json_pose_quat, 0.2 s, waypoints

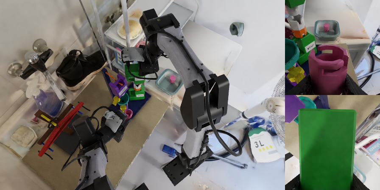R 379 -185 350, 17 28 -95, 87 -50 0, 40. L 278 -36 260, 19 -89 -41, -97 -22 3, 32. Camera 71 30 987, 32 -23 -92, -58 -81 0
{"right": {"position": [0.379, -0.185, 0.350], "rotation": [0.081, -0.853, -0.495, -0.144], "gripper": 0.040}, "left": {"position": [0.278, -0.036, 0.260], "rotation": [0.348, 0.661, -0.518, 0.417], "gripper": 0.032}}

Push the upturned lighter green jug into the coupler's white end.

{"right": {"position": [0.381, -0.185, 0.345], "rotation": [0.079, -0.853, -0.495, -0.145], "gripper": 0.000}, "left": {"gripper": 0.000}}
